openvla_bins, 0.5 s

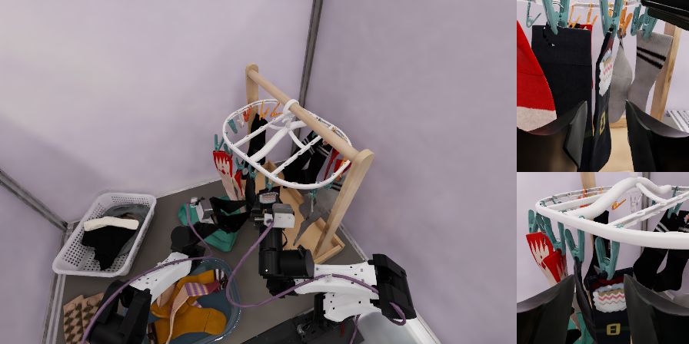R 26 70 625, 1 -92 40, 99 6 10, 48. L -40 114 720, 82 -56 -7, 40 67 -63, 40. Camera 916, 0 -68 -73

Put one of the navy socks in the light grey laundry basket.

133 109 142 133 135 145 143 155 120 143 129 128 128 119
